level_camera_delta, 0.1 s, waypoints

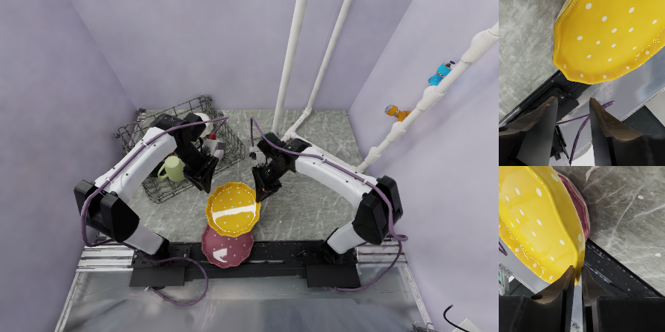R 47 700 293, -48 87 -11, 79 48 38, 6. L -137 650 309, 39 91 -16, 77 -42 -48, 33. Camera 855, 2 86 52, 100 -2 0

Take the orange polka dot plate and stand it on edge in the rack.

R500503500499500500494 L501504500497500500499
